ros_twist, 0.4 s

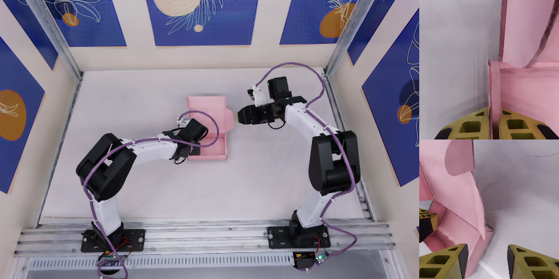R 403 -142 125, 33 62 -72, 40 -78 -48, 35. L 349 67 28, 54 -3 -84, -2 -100 2, 6. Camera -179 -11 955, 51 -1 -86, -2 -100 0

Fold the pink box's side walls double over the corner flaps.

right_twist: {linear: {x: 0.000, y: -0.001, z: 0.002}, angular: {x: 0.00, y: 0.01, z: 0.00}}
right_gripper: {position: 0.036}
left_twist: {linear: {x: 0.000, y: 0.000, z: 0.000}, angular: {x: 0.00, y: 0.00, z: 0.00}}
left_gripper: {position: 0.000}
